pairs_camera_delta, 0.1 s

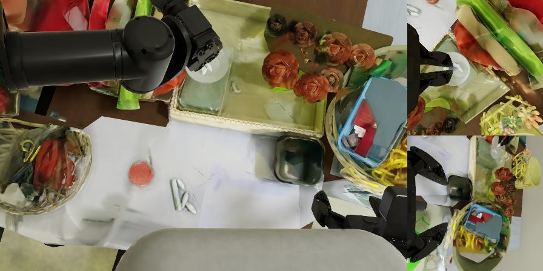R 284 116 764, 6 -41 91, 99 11 -1, 92. L 3 -169 866, 10 1 99, 80 -59 -7, 6. Camera 955, 0 -20 -98

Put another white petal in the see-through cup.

L: position x=+0 y=+2 z=+22 rotation rx=-0.2 ry=-0.1 rz=-0.1 grip=-6
